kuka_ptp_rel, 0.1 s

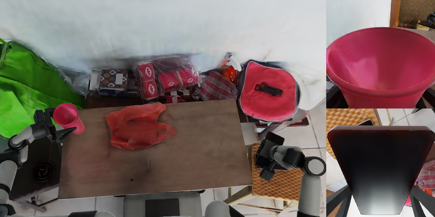R joints 46 70 75 -116 -17 -73 -83, 295 -460 24, 26 -15 -95, 50 87 0, 75. L joints -61 81 -83 -77 88 -37 -79, 412 340 170, 39 -91 -17, -92 -39 0, 76. Camera 64 -9 1048, 40 -1 -92, -3 -100 -1

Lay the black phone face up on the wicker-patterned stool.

R: PTP_REL {A1 0.02, A2 -1.40, A3 -0.75, A4 0.29, A5 -2.30, A6 1.55, A7 0.31}
R: GRIP(59.8)
L: GRIP(59.7)
